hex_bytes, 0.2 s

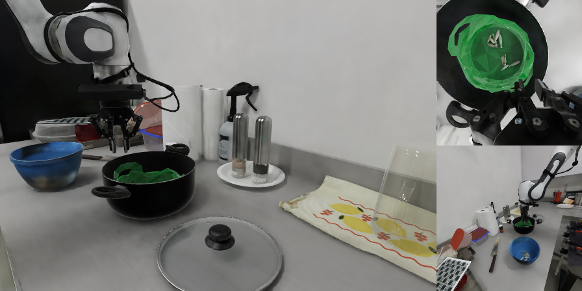R -260 220 692, 1 100 1, -98 1 -18, 26. Camera 368, 1 29 96, 100 -2 0

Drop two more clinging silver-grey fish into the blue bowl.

844780866800800800B39
